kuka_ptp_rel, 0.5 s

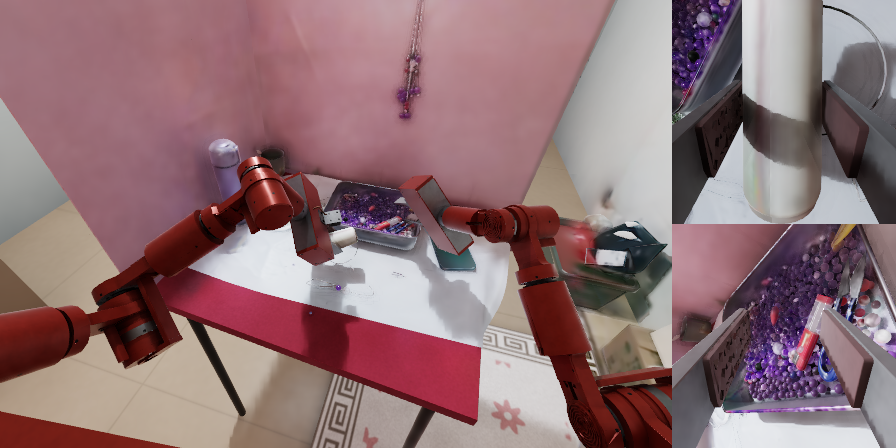R joints 151 -100 -103 -56 14 60 55, 726 -65 98, 76 36 -54, -23 -63 -74, 43. L joints -136 -97 141 -87 -21 89 12, 618 91 71, 45 -31 -84, -87 -38 -33, 42. Torso joints 589. Base. Head 8 41. Camera 109 7 575, 74 12 -66, 16 -99 0

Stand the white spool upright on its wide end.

R: GRIP(41.0)
L: PTP_REL {A1 27.57, A2 2.00, A3 -0.20, A4 -18.27, A5 23.69, A6 -30.89, A7 -11.02}
L: GRIP(0.0)
